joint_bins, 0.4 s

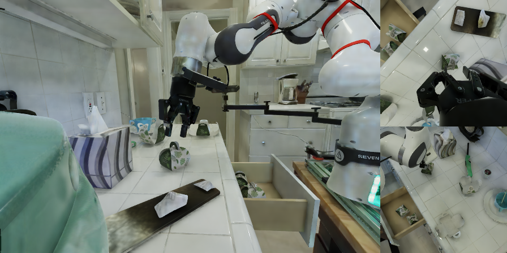R joints -91 43 93 -135 -50 133 75, 531 20 312, 17 16 -97, 65 72 23, 55. Camera 428 550 450, 11 -97 -21, -99 -11 -2

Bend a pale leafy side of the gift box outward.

129 127 127 128 129 129 128 155
